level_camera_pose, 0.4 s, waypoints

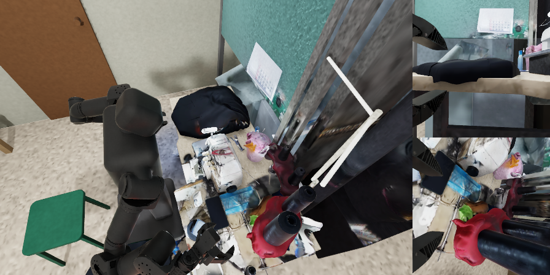R 72 886 169, 62 59 51, 64 -1 -77, 94. L -267 1060 921, 98 2 21, -2 100 -1, 74. Camera 1079, 0 81 58, 100 0 0
R518722292562559551564499423094 L433765480598502521498600499074

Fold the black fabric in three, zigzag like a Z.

L445764484598504520496600499082
